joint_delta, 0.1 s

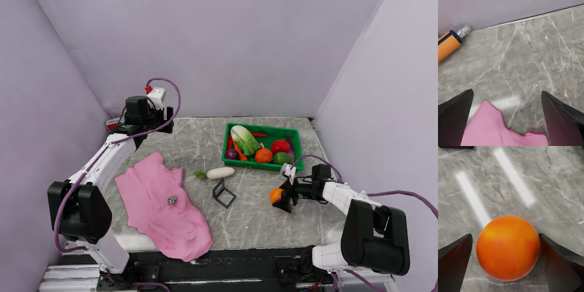R joints -15 85 38 -29 -56 -62, 264 -254 51, 35 76 -54, 85 -50 -15, 84. L joints -10 103 90 -14 3 5, 524 216 241, 87 -20 -45, -24 -97 -5, 85. Camera -73 5 823, 62 -3 -79, -4 -100 1

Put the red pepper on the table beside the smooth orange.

R510461629349525480501
